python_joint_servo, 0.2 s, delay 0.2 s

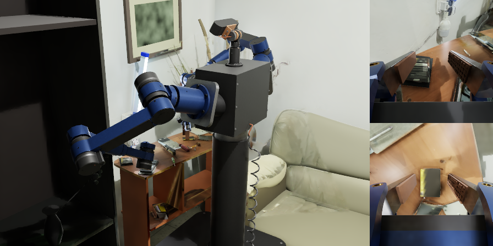R joints -13 42 -106 -95 -67 -156, 388 -281 20, -1 0 -100, 75 -67 0, 58. L joints 51 53 -110 39 52 -109, 428 109 54, 75 -49 -45, -55 -83 0, 58. Camera -809 1382 844, 55 -76 -34, -81 -59 0
right.servo_j([-0.221, 0.738, -1.856, -1.665, -1.167, -2.722])
right.gripper.move(0.058)
left.servo_j([0.895, 0.918, -1.917, 0.686, 0.916, -1.908])
left.gripper.move(0.058)

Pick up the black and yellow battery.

right.servo_j([-0.232, 0.745, -1.850, -1.674, -1.162, -2.722])
right.gripper.move(0.003)
left.servo_j([0.844, 1.398, -1.743, 0.508, 1.241, -1.742])
left.gripper.move(0.060)
